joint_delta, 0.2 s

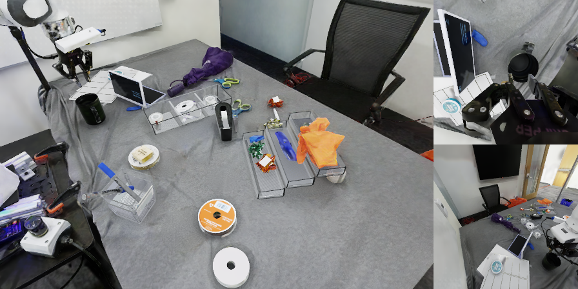R joints 18 -5 16 -151 2 147 -78, 354 242 172, 1 1 -100, -94 -33 -2, 36. Camera 284 -741 613, 39 62 -68, 82 -58 -5

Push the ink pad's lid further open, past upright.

R485579489580462485497499
